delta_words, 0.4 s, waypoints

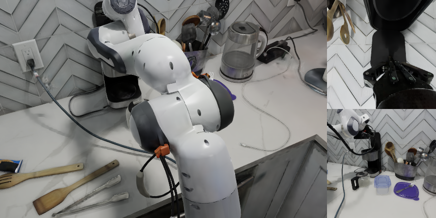R -192 526 1097, -25 49 84, -96 1 -29, 0. Camera 896, 0 68 73, 100 0 0

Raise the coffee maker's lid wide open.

R right 2 up 1 away 4 tipaway 1 tipleft 1 open 1
